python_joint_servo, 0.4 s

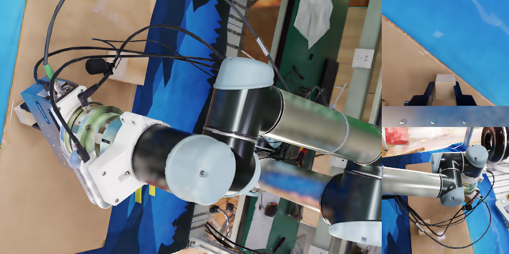R joints -8 -61 80 -109 -90 -45, 679 18 49, 0 0 -100, 61 -80 0, 29. Camera 1072 -73 656, -81 10 -58, -59 -17 79
arm.servo_j([-0.137, -1.069, 1.388, -1.894, -1.571, -0.789])
arm.gripper.move(0.029)

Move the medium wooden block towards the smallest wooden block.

arm.servo_j([-0.124, -1.161, 1.512, -1.930, -1.571, -0.775])
arm.gripper.move(0.000)
